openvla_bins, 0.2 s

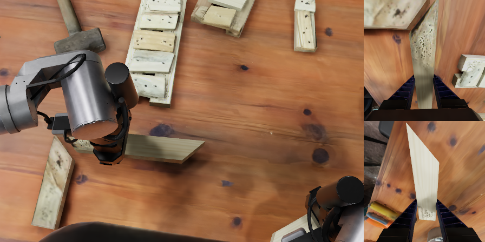R 270 199 777, 0 32 95, -46 -84 29, 45. L -126 51 837, 0 32 95, 12 -94 32, 46. Camera 863, 0 -32 -95

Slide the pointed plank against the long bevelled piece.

128 128 128 128 128 128 0 124 129 133 129 129 131 0
